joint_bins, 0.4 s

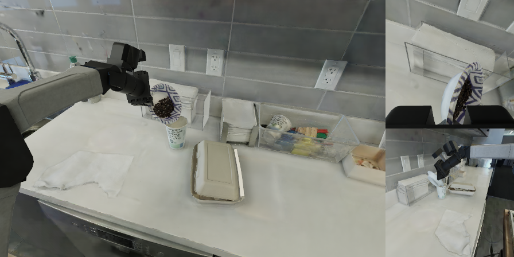R joints -5 122 118 -31 -6 -21, 584 -44 194, 81 5 -58, 22 -95 24, 9. Camera 53 -374 564, 75 24 -62, 32 -95 2

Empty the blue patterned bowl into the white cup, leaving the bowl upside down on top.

128 129 129 127 128 128 22
